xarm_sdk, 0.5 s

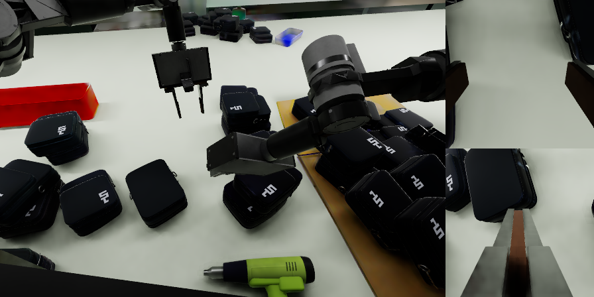R 417 57 220, 22 60 -77, 37 -78 -50, 0. L 622 158 229, -31 -14 -94, -43 90 0, 61. Base. Head 6 47. Camera 132 8 612, 68 8 -73, 11 -99 0
right.set_servo_cartesian([417.3, 57.0, 219.7, -147.1, -23.3, 10.8])
right.set_gripper_position(0)
left.set_servo_cartesian([622.3, 157.7, 229.3, 179.8, -20.1, -154.5])
left.set_gripper_position(704)
base.move(0.0, 0.0, 0.0)
head.move(6.0, 47.0)

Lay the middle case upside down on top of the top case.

right.set_servo_cartesian([417.2, 56.9, 219.6, -147.1, -23.3, 10.8])
left.set_servo_cartesian([622.4, 157.7, 229.2, 179.8, -20.0, -154.5])
left.set_gripper_position(699)
base.move(0.0, 0.0, -2.3)
